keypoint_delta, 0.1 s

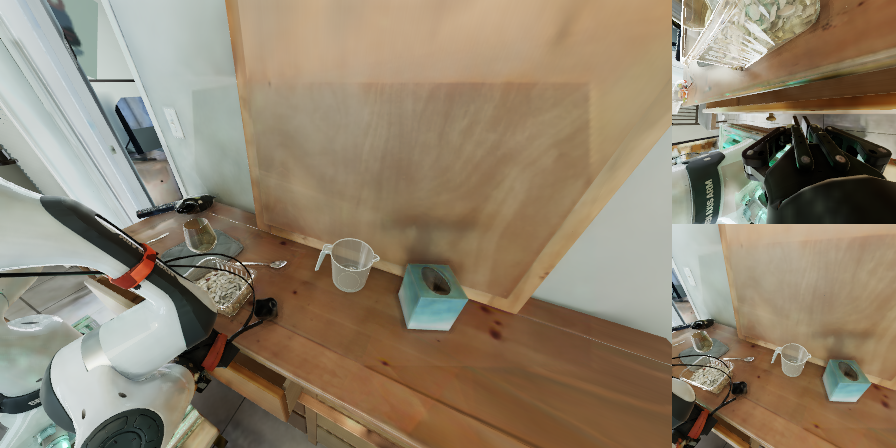R -329 590 240, -36 75 56, 76 58 -29, 12. Camera 536, 3 57 82, 100 -5 0

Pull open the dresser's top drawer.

R518469480549508516533490521
